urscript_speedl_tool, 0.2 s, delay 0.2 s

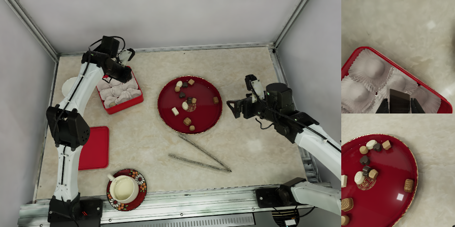R 262 744 378, -44 63 63, 89 20 42, 90. L -194 820 536, 27 91 32, 87 -9 -49, 22. Camera 927, 0 92 40, 100 0 0

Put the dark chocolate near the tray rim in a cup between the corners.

speedl(in_tool([0.000, 0.000, 0.000, 0.00, 0.00, 0.00]), a=5) # right
rq_move(0) # right
speedl(in_tool([-0.038, -0.008, 0.089, -0.03, -0.18, -0.05]), a=5) # left
rq_move(203) # left
